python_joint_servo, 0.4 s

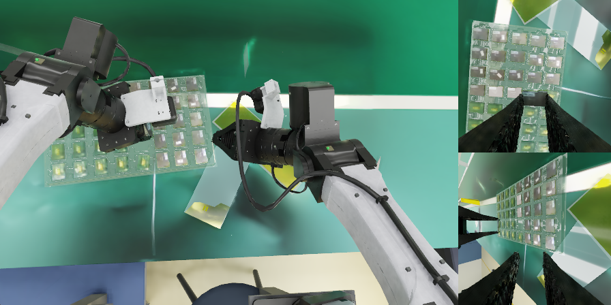R joints 8 85 49 -23 -39 22, 318 -76 102, 30 67 -68, 6 -72 -69, 32. L joints -16 104 78 -53 23 61, 342 69 88, 5 -42 -91, -98 -18 3, 29. Camera 131 -2 712, 26 -13 -96, -4 -99 12
right.servo_j([0.147, 1.491, 0.862, -0.408, -0.675, 0.390])
right.gripper.move(0.032)
left.servo_j([-0.272, 1.817, 1.358, -0.925, 0.396, 1.073])
left.gripper.move(0.029)

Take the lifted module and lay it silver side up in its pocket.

right.servo_j([0.213, 1.409, 0.785, -0.414, -0.509, 0.355])
right.gripper.move(0.031)
left.servo_j([-0.381, 1.962, 1.448, -1.015, 0.083, 1.043])
left.gripper.move(0.023)
